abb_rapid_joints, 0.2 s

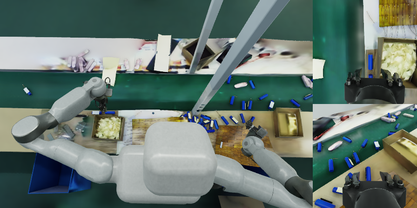R joints 4 -22 -88 119 104 13 34, 288 -606 118, 55 -43 -71, -60 -80 2, 60. L joints -26 -21 77 -106 -2 37 72, 369 343 143, -6 3 -100, -100 -2 6, 59. Camera 16 6 1336, 30 1 -95, 2 -100 -1
T_ROB_R: MoveAbsJ [4.3,-22.3,-87.5,119.1,103.9,13.4,33.9], vmax, fine, tool0;
T_ROB_R: g_MoveTo 60.1;
T_ROB_L: MoveAbsJ [-26.2,-20.9,76.5,-106.3,-1.7,37.2,72.4], vmax, fine, tool0;
T_ROB_L: g_MoveTo 58.8;

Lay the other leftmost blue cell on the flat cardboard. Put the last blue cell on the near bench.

Stop;
